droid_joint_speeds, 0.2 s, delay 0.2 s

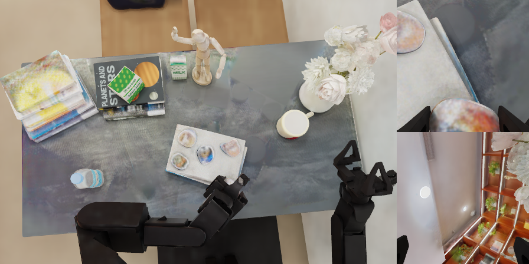R joints 17 17 -13 -107 -119 34 14, 333 -339 295, 79 4 61, 60 6 -79, 100. L joints 39 -23 -91 122 34 48 -65, 280 -28 114, 35 -42 -84, -74 -67 3, 62. Camera 315 70 1002, 16 -2 -99, -10 -100 0

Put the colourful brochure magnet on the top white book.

[0.00, 0.00, 0.00, 0.00, 0.00, 0.00, 0.00, 0.00, 0.07, -0.01, 0.05, -0.20, 0.22, -0.29, 0.10, 0.71]
